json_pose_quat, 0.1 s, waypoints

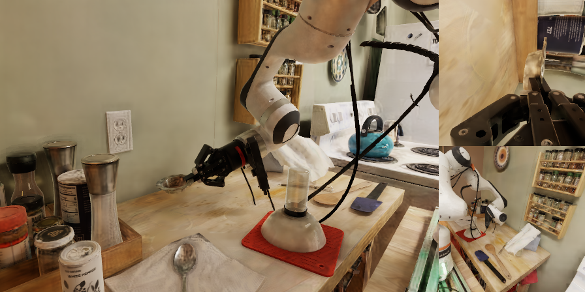R 544 331 93, 32 87 -37, 12 34 93, 6. Camera 51 752 336, 66 -71 -23, -73 -69 3
{"arm": {"position": [0.544, 0.331, 0.093], "rotation": [0.099, 0.144, 0.814, 0.554], "gripper": 0.006}}

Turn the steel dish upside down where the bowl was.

{"arm": {"position": [0.535, 0.339, 0.089], "rotation": [0.088, 0.138, 0.828, 0.536], "gripper": 0.000}}
